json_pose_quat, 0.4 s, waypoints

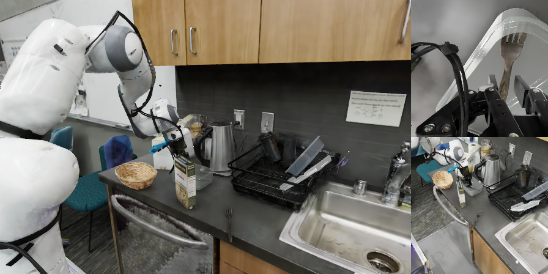R 637 90 40, 4 -37 -93, 91 40 -11, 28. Camera -126 -474 491, 81 51 -28, 52 -85 -1
{"arm": {"position": [0.637, 0.090, 0.040], "rotation": [0.120, 0.530, 0.827, -0.146], "gripper": 0.028}}

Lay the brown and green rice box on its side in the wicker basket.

{"arm": {"position": [0.639, 0.104, 0.072], "rotation": [0.112, 0.530, 0.830, -0.135], "gripper": 0.027}}
